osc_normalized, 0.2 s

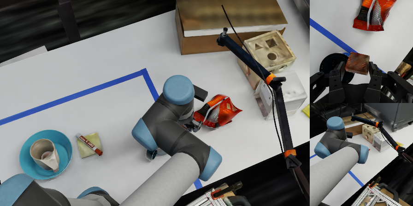R 293 -266 177, 9 -14 -99, -81 -58 1, 46. Camera -128 6 1235, 44 -19 -88, -39 -92 0

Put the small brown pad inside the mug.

[0.084, 0.177, 0.008, 0.123, 0.067, -0.005, 0.86]
